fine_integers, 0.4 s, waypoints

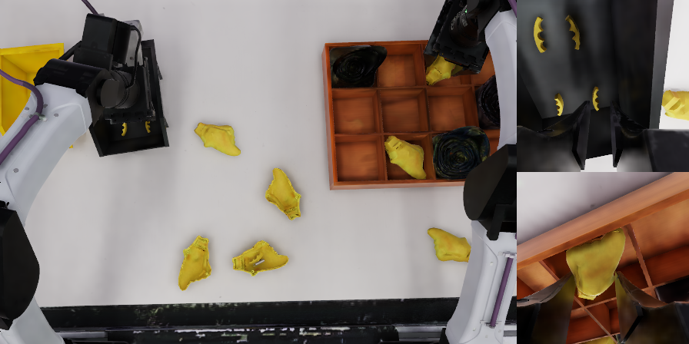R 512 -336 53, 21 -12 -97, -39 -92 3, 43. L 423 193 40, 31 -11 -94, 4 -99 13, 21. Camera 155 -8 863, 19 0 -98, 0 -100 0
51199,-33620,5279,29833,-6082,3544,4260,42325,19284,3994,29819,883,4696,2086

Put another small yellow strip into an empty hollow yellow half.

51096,-33544,5192,29971,-6133,3425,0,41925,19380,3692,29766,920,4397,2094
